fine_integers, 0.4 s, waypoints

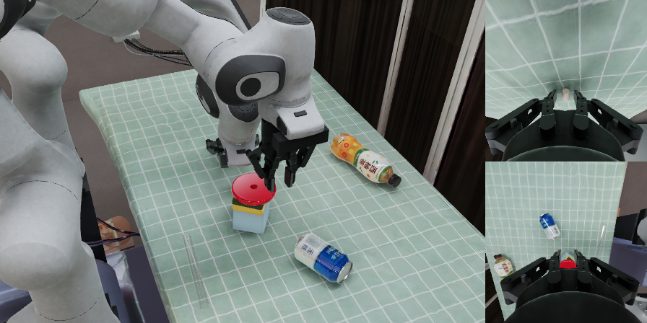R 412 -180 225, 0 -1 -100, -100 -4 0, 30. L 436 181 21, 9 57 -82, -99 17 1, 38. Camera 77 -880 901, 27 73 -63, 94 -35 0
41207,-18016,22517,22600,-21756,68,2968,43565,18086,2135,-16930,20063,5451,3794

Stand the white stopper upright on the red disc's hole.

41207,-18017,22517,22591,-21779,49,2956,43471,18126,2619,-16876,20042,5428,1069
